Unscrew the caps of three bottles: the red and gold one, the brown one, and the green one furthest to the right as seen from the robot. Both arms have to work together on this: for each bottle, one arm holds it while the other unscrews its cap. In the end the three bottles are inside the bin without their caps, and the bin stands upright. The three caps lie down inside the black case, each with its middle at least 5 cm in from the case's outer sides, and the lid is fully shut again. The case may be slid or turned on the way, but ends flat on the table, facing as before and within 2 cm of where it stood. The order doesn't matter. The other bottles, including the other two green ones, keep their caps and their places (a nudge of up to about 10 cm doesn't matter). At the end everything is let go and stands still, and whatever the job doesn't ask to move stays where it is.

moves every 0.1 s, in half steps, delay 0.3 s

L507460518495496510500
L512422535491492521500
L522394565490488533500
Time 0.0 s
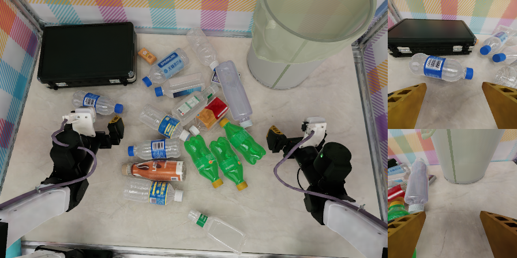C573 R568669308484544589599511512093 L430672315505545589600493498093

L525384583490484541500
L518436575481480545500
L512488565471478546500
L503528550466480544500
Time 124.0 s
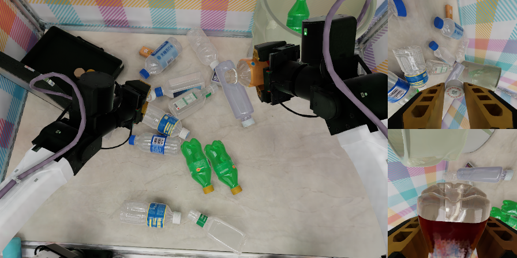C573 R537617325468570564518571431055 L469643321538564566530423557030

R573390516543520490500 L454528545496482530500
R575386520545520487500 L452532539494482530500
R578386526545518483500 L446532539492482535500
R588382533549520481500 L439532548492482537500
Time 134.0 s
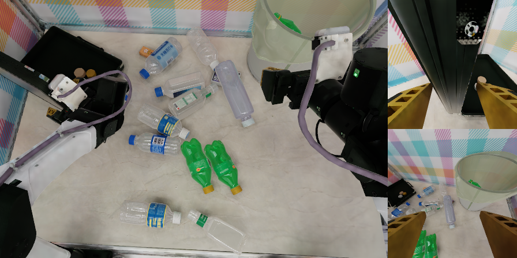C573 R547606314480553583598503521093 L408651322413524544546504589071

R503486482508498498500 L498478494502504496490
R503486482508498498500 L498478492
R501482486508498500500 L498482494
R500480492508500500500 L498492494
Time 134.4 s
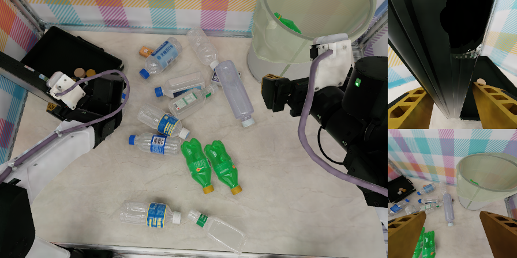C573 R547606313480553582597501523093 L408650323414523545547503588056

R500486498506500500500 L498504496
R500494504 L498510496
R502498506 L498508496496500502494
R502498504 L498506496496500502494
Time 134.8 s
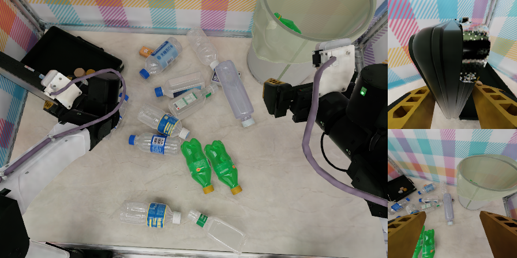C573 R546604311479551584597500524093 L408647323415524546548499588054

R502498504 L500502498498500502488
L500498502500500500488
L500498502500500500488
L500498502500500500488
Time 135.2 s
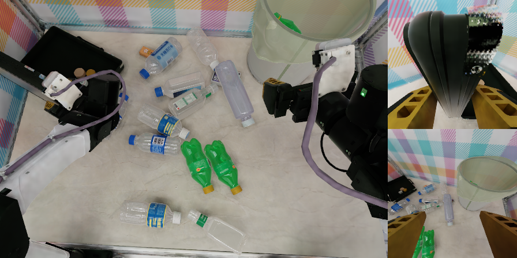C573 R547604311480550584597500524093 L408648322415524546548502588045

L500498502502500500488
L502498502502500500488
L502498502502500500494
L502498502502500500494
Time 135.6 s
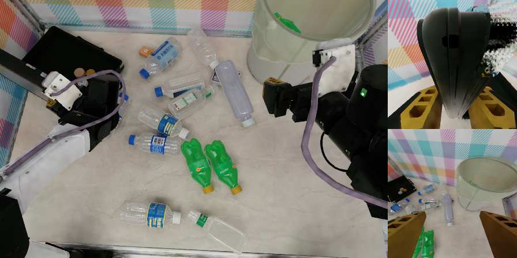C573 R547603311480550584597500524093 L407648322415524546548502588032

L502498502502500500494
L502498502502500500504
hold
hold
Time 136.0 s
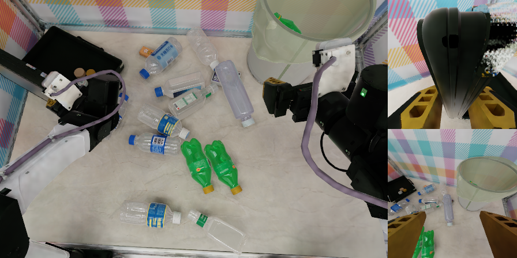C573 R547603311480550584597500524093 L407648322415524546548502588032

L499500486
L496502470502498500500
L493504454
L491506444500496500500
L495506438498494502500
L496504436496492504500
L500504430494490506500
L502504426492488508500
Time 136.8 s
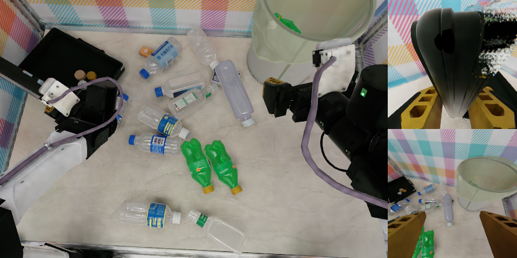C573 R547603311480550584597500524093 L407648317415526547548498588032

L501502438491490511500
L495500450487492513500
L492500464485496513500
L492498470483498515528
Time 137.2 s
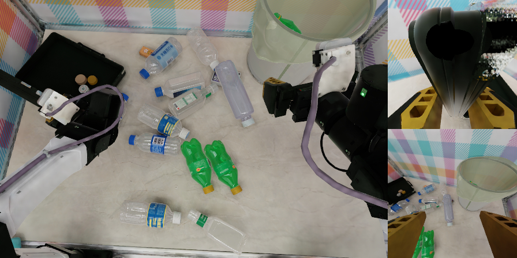C573 R547603311480550584597500524093 L408649311415527545544492589032

L492498472481498515528
L493496476485498515516
L497496482491498511500
L499496490496500506500
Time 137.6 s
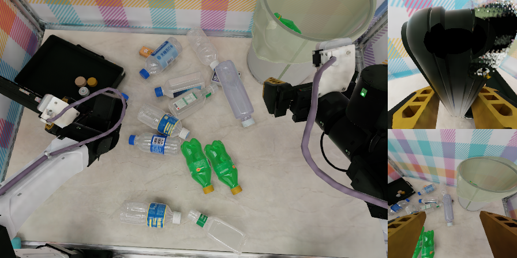C573 R547603311480550584597500524093 L408649309414527543543495590058

L500498496
L500498498502500500525
L500500500502500500525
L500500500502500500513
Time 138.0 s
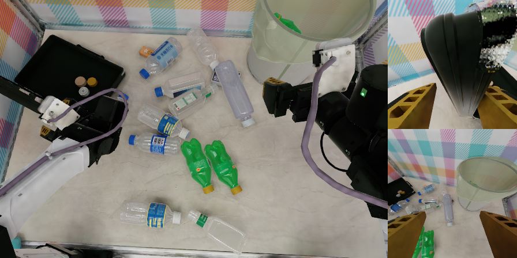C573 R547603311480550584597500524093 L408649307412524541543502590059

hold
hold
hold
L504492504508512498500
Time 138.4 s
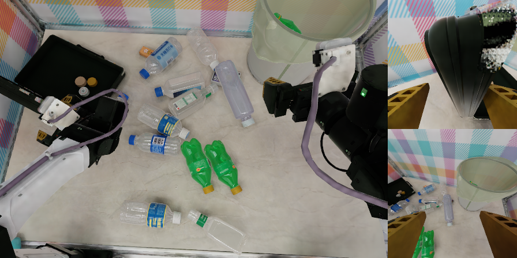C573 R547603311480550584597500524093 L407649306412524541543502590083

L508484504514526499500
L512476507518536499505
L521464525524544497505
L524466539520534497500
